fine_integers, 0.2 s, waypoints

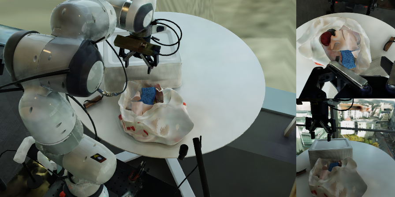R 439 56 303, -16 -2 -99, -16 99 1, 84. Camera -307 -410 1200, 55 31 -77, 50 -87 1
43862,5599,30295,2458,-29708,113,8442

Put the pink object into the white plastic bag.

43708,5677,30353,2459,-29735,128,8429
